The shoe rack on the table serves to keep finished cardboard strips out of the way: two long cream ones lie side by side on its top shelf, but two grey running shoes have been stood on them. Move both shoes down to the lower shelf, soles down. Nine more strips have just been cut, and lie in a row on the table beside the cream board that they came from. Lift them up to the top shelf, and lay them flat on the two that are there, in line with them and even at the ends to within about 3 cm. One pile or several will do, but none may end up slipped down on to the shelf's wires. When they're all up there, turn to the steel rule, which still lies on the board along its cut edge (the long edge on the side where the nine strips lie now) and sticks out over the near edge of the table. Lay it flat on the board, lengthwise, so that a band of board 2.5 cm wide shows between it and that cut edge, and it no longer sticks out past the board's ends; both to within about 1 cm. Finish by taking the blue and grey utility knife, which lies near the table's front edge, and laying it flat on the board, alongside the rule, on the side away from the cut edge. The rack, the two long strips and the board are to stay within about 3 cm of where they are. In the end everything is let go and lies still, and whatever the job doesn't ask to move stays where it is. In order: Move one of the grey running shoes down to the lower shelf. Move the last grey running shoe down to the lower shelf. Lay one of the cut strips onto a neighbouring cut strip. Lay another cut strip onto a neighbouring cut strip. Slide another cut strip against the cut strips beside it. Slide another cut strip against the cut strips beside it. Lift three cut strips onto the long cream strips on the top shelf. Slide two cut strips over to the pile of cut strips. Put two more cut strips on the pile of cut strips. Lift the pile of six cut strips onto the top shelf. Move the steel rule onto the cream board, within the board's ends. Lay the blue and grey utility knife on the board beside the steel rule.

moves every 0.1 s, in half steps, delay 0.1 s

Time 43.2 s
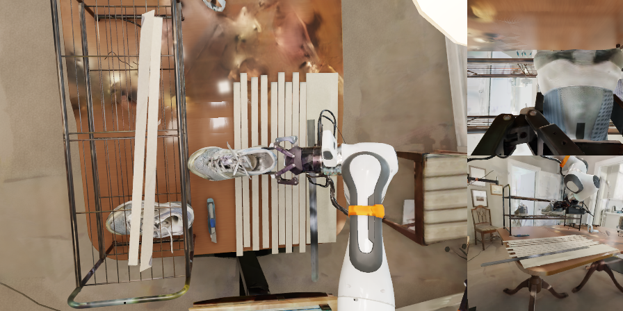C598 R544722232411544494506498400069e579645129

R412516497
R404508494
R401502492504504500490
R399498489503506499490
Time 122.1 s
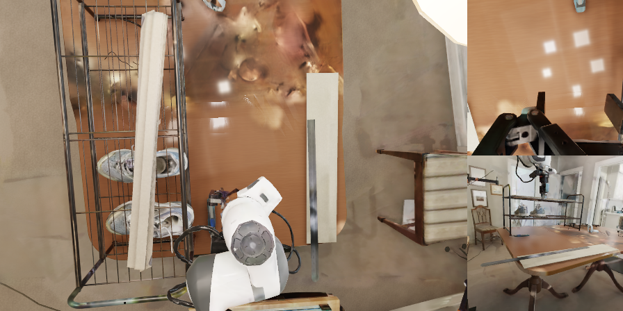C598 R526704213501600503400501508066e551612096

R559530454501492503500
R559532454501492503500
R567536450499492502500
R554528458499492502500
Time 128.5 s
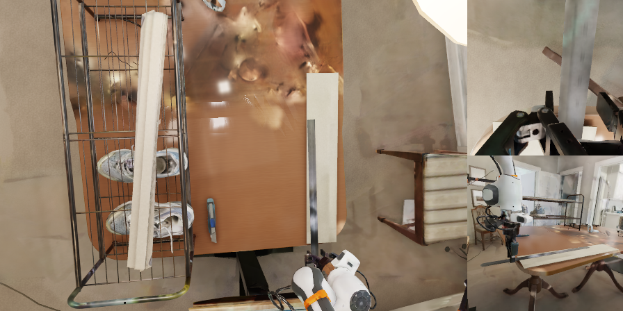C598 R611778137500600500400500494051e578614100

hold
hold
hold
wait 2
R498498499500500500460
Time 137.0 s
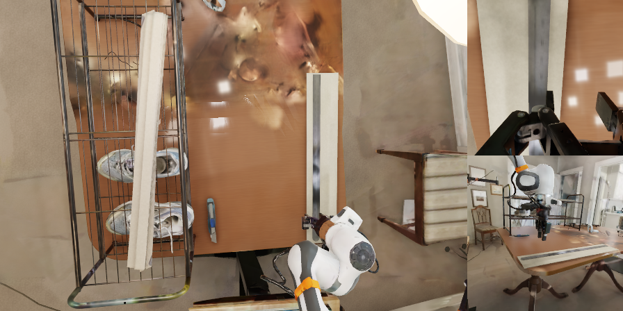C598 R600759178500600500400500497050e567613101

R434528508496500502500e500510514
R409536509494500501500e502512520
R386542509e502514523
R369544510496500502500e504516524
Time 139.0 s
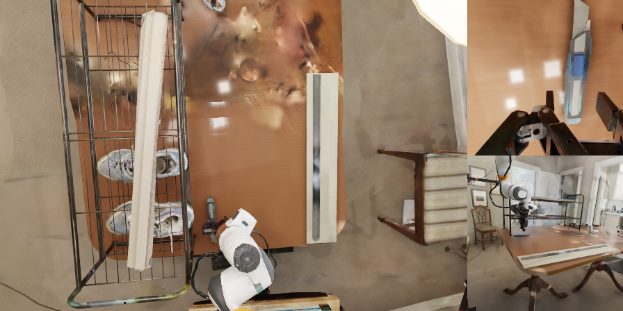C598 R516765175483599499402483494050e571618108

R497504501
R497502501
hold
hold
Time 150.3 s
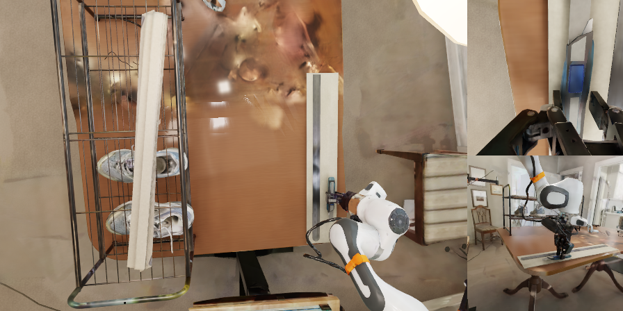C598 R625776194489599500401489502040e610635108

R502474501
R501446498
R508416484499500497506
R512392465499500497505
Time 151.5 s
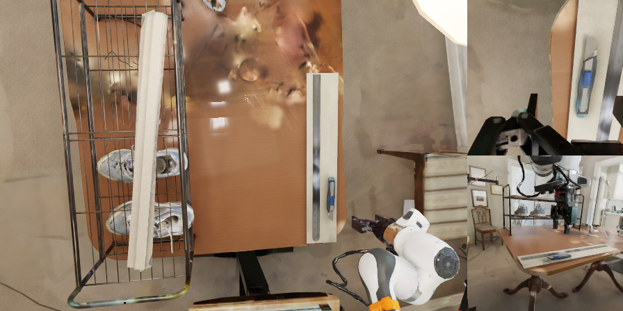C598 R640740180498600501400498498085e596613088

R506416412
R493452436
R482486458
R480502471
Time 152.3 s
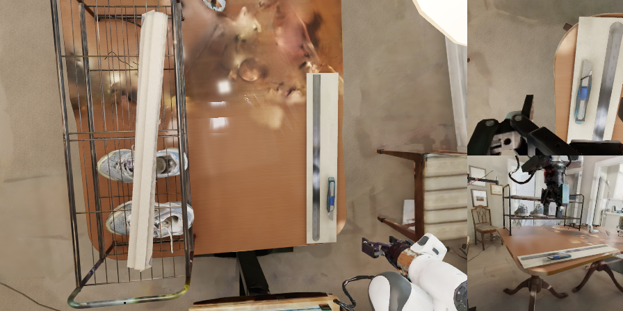C598 R641727168500600500400500497088e584606079

R499494497
hold
hold
hold
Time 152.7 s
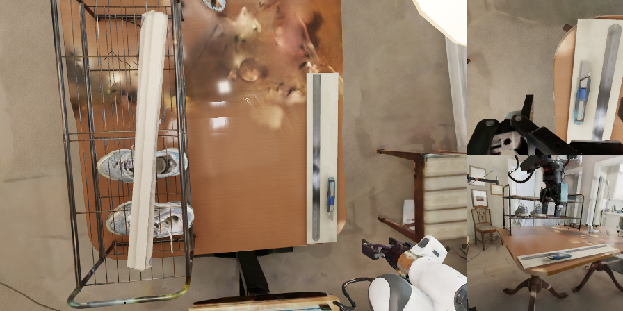C598 R641726167500600500400500497088e583606078

hold
hold
hold
hold
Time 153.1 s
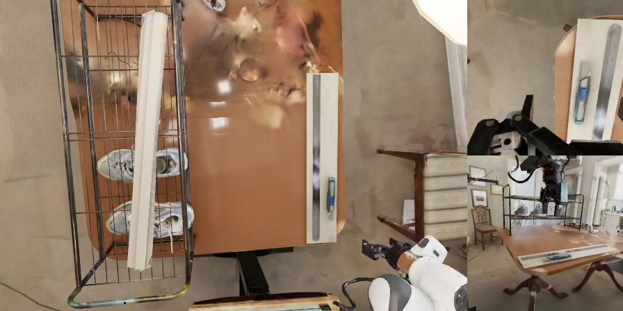C598 R641726167500600500400500497088e583606078

hold
hold
hold
hold
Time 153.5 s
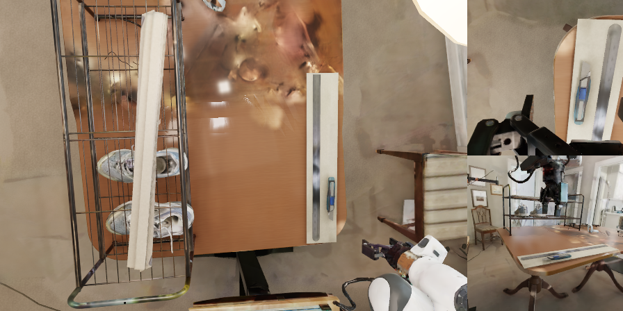C598 R641726167500600500400500497088e583606078

hold
hold
hold
hold
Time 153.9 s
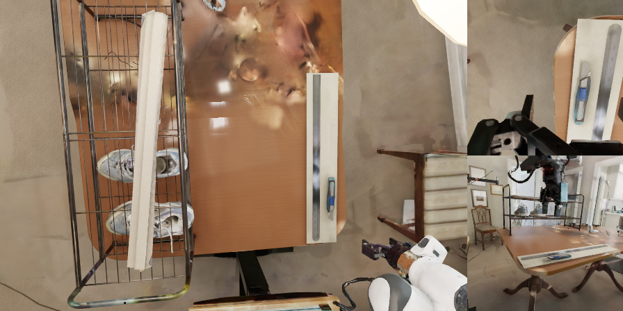C598 R641727167500600500400500497088e583606078

hold
hold
hold
hold
R502498504
R502498504
R502498504
done
